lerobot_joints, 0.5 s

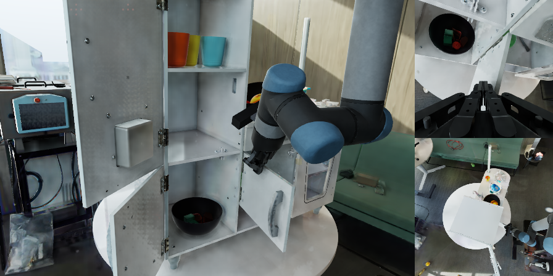R joints -208 -42 133 -211 -101 -21, 496 -170 357, 34 -41 -85, -23 -91 34, 1. Camera 175 471 638, 59 -76 -28, -78 -62 3
{"j1.pos": -208.2, "j2.pos": -41.8, "j3.pos": 132.8, "j4.pos": -211.0, "j5.pos": -101.5, "j6.pos": -21.3, "grip.pos": 2}

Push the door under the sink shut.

{"j1.pos": -214.1, "j2.pos": -39.5, "j3.pos": 134.3, "j4.pos": -217.5, "j5.pos": -98.8, "j6.pos": -26.6, "grip.pos": 0}
